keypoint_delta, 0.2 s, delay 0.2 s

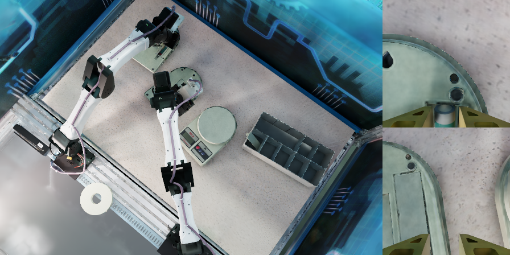R -12 1185 376, 45 84 31, 55 1 -83, 16. L -80 1233 667, 26 88 40, 83 1 -55, 16. Camera 1281, 0 98 22, 100 0 0

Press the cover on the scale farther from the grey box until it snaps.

R550457475519495494506502466 L493474491499498506506498501
